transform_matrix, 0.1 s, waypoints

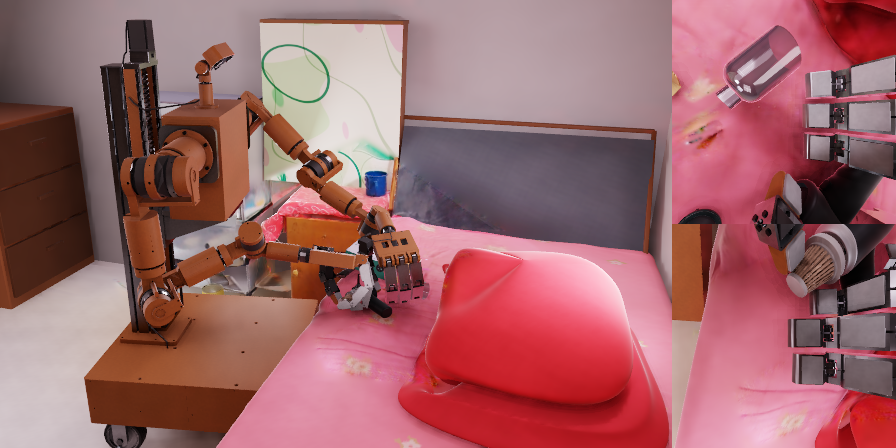R 418 -175 33, -19 -19 -96, -63 77 -3, 18, tips -137 -54 129, -137 -96 122, -91 -103 116, -71 -129 105. L 528 -90 29, -9 24 -97, 86 -47 -19, 35, tips -131 64 126, -131 103 125, -107 130 125, -83 154 113. Camera 570 -1773 860, -10 93 -34, 99 11 0
right matrix: -0.751 -0.633 -0.185 0.418 -0.605 0.773 -0.190 -0.175 0.263 -0.031 -0.964 0.033; gripper: 0.018; thumb: -0.137 -0.054 0.129; index: -0.137 -0.096 0.122; middle: -0.091 -0.103 0.116; ring: -0.071 -0.129 0.105
left matrix: 0.496 0.864 -0.087 0.528 0.852 -0.466 0.237 -0.090 0.164 -0.191 -0.968 0.029; gripper: 0.035; thumb: -0.131 0.064 0.126; index: -0.131 0.103 0.125; middle: -0.107 0.130 0.125; ring: -0.083 0.154 0.113

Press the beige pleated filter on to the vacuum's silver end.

right matrix: -0.748 -0.638 -0.184 0.411 -0.611 0.770 -0.186 -0.182 0.260 -0.027 -0.965 0.035; gripper: 0.017; thumb: -0.136 -0.054 0.130; index: -0.137 -0.096 0.123; middle: -0.092 -0.104 0.117; ring: -0.071 -0.130 0.105
left matrix: 0.497 0.864 -0.087 0.528 0.852 -0.466 0.240 -0.090 0.166 -0.193 -0.967 0.029; gripper: 0.034; thumb: -0.132 0.064 0.126; middle: -0.106 0.129 0.124
